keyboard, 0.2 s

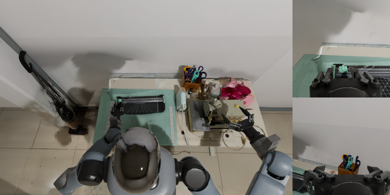R 422 789 316, -33 28 90, 94 -2 35, 103. L -233 1107 511, -3 34 94, 100 0 3, 42. Camera 1157, -2 89 45, 100 2 0

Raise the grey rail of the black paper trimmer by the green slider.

L> d1 f2 w3 x1
